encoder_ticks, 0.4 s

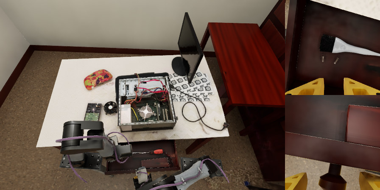R joints 118 152 64 -10 38 103, -46 -5 -60, 59 18 -78, 29 -96 0, 53. L joints -79 106 19 -1 -10 -100, 61 146 34, 17 1 -99, 36 -93 6, 17. Camera -110 -12 1003, 52 3 -85, 5 -100 0
3387,3772,2772,1931,2477,3224,53,1153,3260,2265,2035,1940,908,17

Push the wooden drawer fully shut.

3332,3805,2762,1978,2539,3186,53,1330,3076,2315,1783,1938,1100,18
